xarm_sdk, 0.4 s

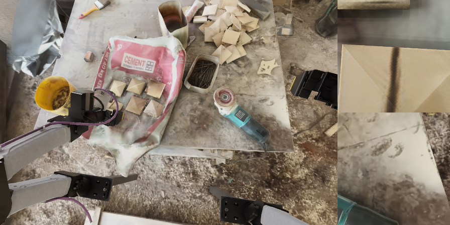R 344 -377 291, 47 -9 -88, -22 -98 -1, 93. L 310 274 27, 52 -11 -85, -24 -97 -2, 76. Camera 110 -46 716, 30 10 -95, 14 -99 -6
right.set_servo_cartesian([343.9, -376.5, 290.9, -179.2, -28.6, -13.0])
right.set_gripper_position(848)
left.set_servo_cartesian([309.8, 274.5, 26.8, -179.0, -32.2, -14.3])
left.set_gripper_position(692)

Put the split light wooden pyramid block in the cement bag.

right.set_servo_cartesian([343.9, -376.5, 290.6, -179.2, -28.5, -13.0])
right.set_gripper_position(846)
left.set_servo_cartesian([325.3, 269.9, 96.2, -177.4, -43.8, -14.8])
left.set_gripper_position(688)
